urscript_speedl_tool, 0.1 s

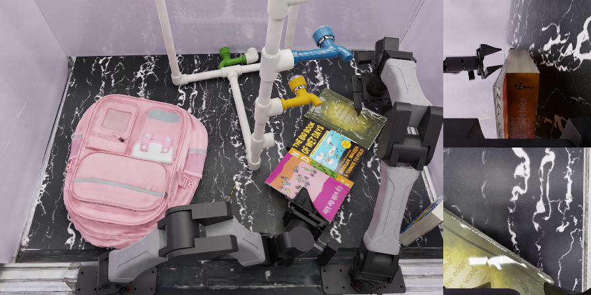R 431 914 655, 13 95 28, 99 -13 -2, 69. L 189 911 387, 57 20 79, -12 98 -16, 30. Camera 953, -2 86 51, 100 3 0

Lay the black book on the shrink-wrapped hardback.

speedl(in_tool([-0.121, 0.010, -0.027, 0.27, -0.27, -1.18]), a=5) # right
rq_move(0) # right
speedl(in_tool([0.000, 0.000, 0.000, 0.00, 0.00, 0.00]), a=5) # left
rq_move(255) # left
